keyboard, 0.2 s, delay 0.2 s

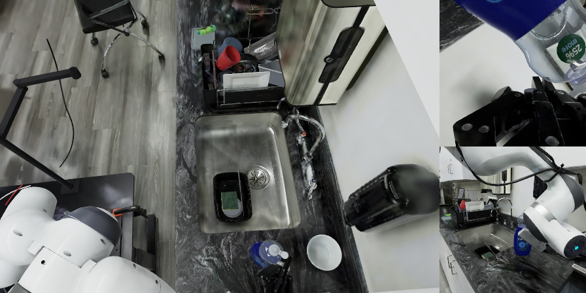R 182 848 72, 48 3 87, -65 -66 38, 6. Camera 1085, -1 89 45, 100 1 0

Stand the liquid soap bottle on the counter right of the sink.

-
